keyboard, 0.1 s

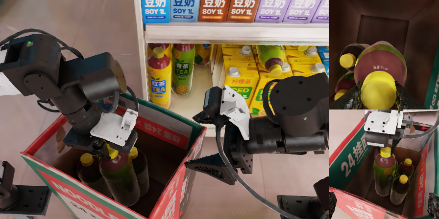R 55 436 258, -86 47 18, 20 -1 98, 91. L -118 545 302, 29 95 -12, -36 -1 -93, 30. Camera 925, 0 80 60, 100 0 0

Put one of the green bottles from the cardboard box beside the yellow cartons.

L> r13 k1 q1 l2 x11
